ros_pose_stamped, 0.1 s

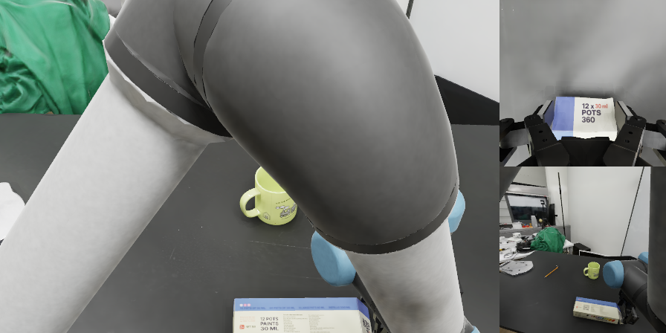R 374 -383 40, 0 11 -99, -100 -5 0, 67. Camera -76 -201 821, 71 3 -70, 4 -100 0
pose: {position: {x: 0.3735, y: -0.3825, z: 0.0402}, orientation: {x: -0.725, y: 0.687, z: 0.039, w: 0.039}}
gripper: {position: 0.0665}

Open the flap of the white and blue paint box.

pose: {position: {x: 0.3738, y: -0.3813, z: 0.0441}, orientation: {x: -0.725, y: 0.687, z: -0.026, w: -0.028}}
gripper: {position: 0.0567}
